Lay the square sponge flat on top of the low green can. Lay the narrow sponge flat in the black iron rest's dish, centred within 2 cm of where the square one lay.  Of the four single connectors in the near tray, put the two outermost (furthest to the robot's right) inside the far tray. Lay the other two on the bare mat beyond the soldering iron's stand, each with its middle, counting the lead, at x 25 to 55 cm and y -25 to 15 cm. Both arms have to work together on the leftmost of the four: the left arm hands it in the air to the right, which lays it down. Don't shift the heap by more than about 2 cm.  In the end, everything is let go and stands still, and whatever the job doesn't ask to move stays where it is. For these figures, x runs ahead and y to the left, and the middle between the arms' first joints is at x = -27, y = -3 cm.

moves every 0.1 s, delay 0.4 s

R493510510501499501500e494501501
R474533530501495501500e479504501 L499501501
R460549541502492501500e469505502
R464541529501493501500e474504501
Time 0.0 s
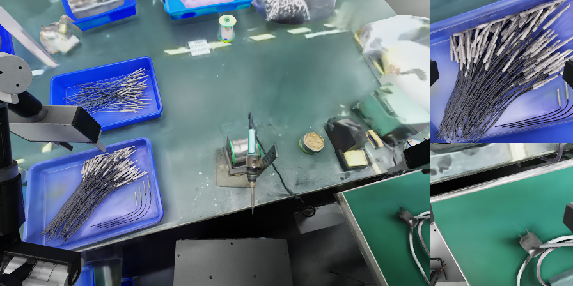C568 R627633286502600497600498500082e638619225 L415633299499600496600501499082e409614234

R482518507499497501500e488502500
R494505498
R498502497
R498501497
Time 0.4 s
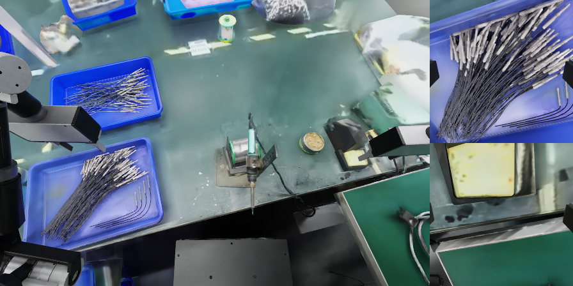C568 R616646300500600502600500507082e631620226 L415633299499600496600501499082e409614234

R499501497
R499502497
R499501498
R499500499
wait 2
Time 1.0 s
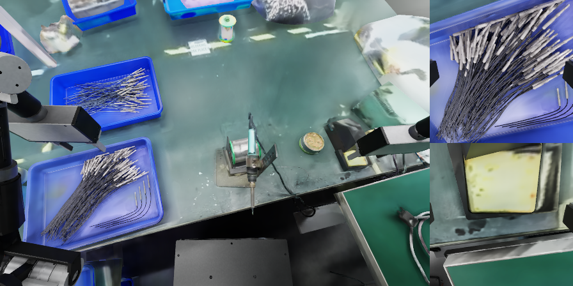C568 R614649301500600501600500508082e628620226 L415633299499600496600501499082e409614234

R501505502
R501510504
R501512503
R501512502500499500500
R500511500
R500511499
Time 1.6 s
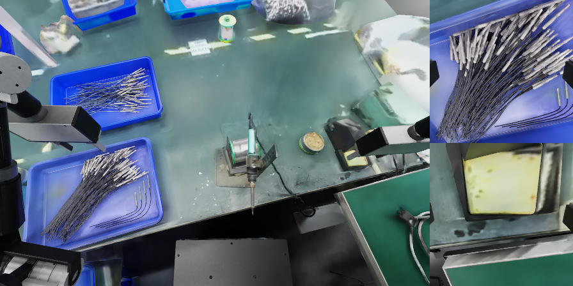C568 R614650301499600501600500508082e628620225 L415633299499600496600501499082e409614234

R500512500
R500512500
R500509499
R500506499
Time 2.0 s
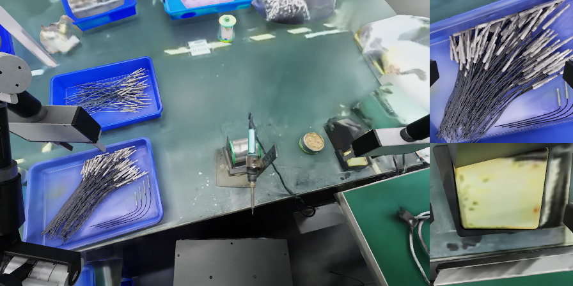C568 R614655302499600501600500509082e628621224 L415633299499600496600501499082e409614234

R500503500500500500494
R500501500500500500494
R500500500500500500489
R499500500500500500489
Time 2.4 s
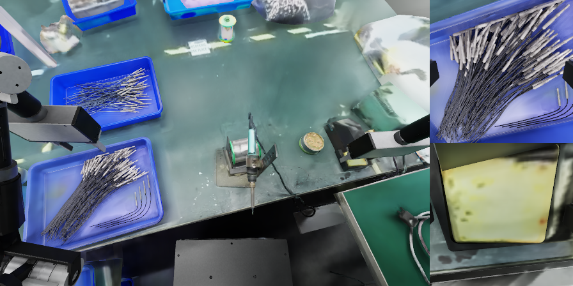C568 R614659302499600501600500509082e628621222 L415633299499600496600501499082e409614234

R499501499499500500489
R500501499500500500489
R499500500500500500489
R499500499500500500489
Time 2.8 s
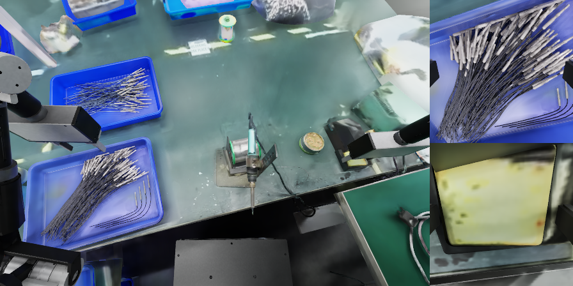C568 R615660303500600501600500508069e628621222 L415633299499600496600501499082e409614234

R500500500500500500489
R500501500500500500494
R500500500500500500494
R500495496500499500494
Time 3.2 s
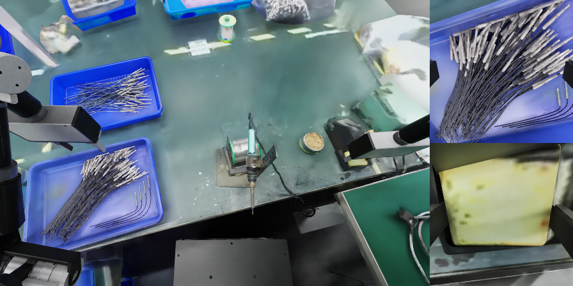C568 R614660302500600501600500508060e628621222 L415633299499600496600501499082e409614234

R500490493500500500504
R489476493
R477463494
R472459495
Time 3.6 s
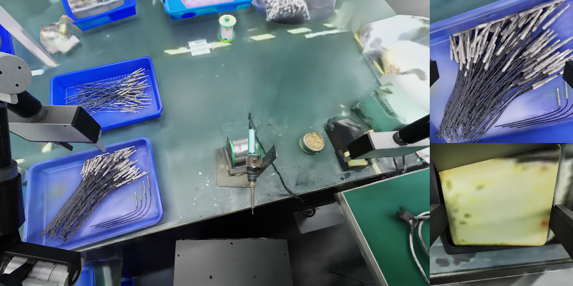C568 R614660302500600501600500509060e628621222 L415633299499600496600501499082e409614234

R472459495
R484477498
R495494501
hold
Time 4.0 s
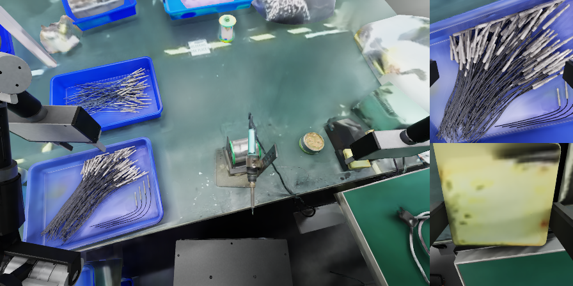C568 R608649298500600500600500508060e625621224 L415633299499600496600501499082e409614234

hold
R489503513e488497508
R463508539500501501500e462488523
R441509552e444479533
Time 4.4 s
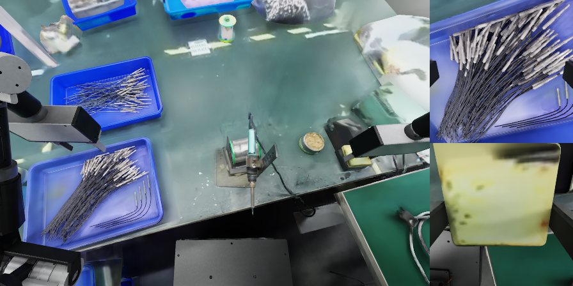C568 R602640297500600501600500509060e620618230 L415633299499600496600501499082e409614234

R446505539500498500500e453480526
R474500516e479490511
R494499502
hold
hold
